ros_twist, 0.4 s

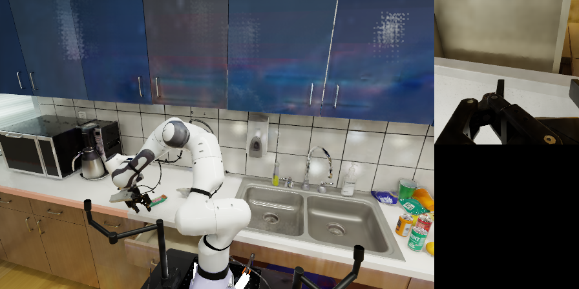R 314 484 249, 14 -33 -93, 1 94 -33, 74. Camera -700 -216 1102, 89 26 -37, 28 -96 0

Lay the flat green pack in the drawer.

twist: {linear: {x: 0.103, y: 0.038, z: 0.025}, angular: {x: 0.28, y: 0.03, z: -0.41}}
gripper: {position: 0.075}
